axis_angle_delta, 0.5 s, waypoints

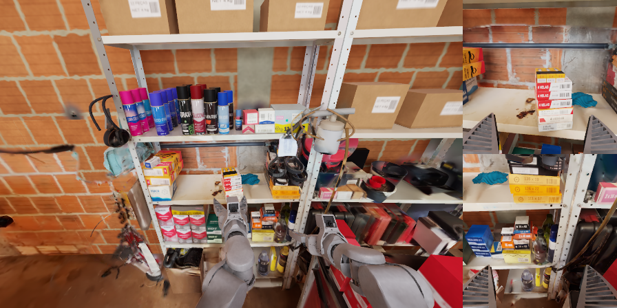R 360 -275 66, 77 -4 -64, -4 -100 1, 119. L 462 37 161, 97 9 -24, 9 -100 0, 119. Base. Camera -106 24 676, 89 0 -46, -1 -100 -2

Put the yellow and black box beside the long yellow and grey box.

right position: 0.0 0.0 0.0; rotation: 0.04 -0.90 0.43 0.1
left position: 0.0 0.0 0.0; rotation: 0.49 -0.84 -0.21 0.1
base: 2.4 -0.4 0.0
